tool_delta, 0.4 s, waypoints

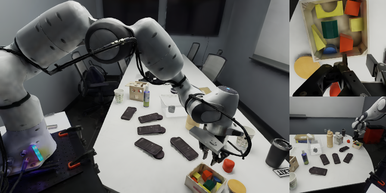R 306 547 508, 1 100 0, -53 1 85, 39. Camera 653, 1 43 90, 100 -3 0

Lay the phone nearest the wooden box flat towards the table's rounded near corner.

R503517495499500503501
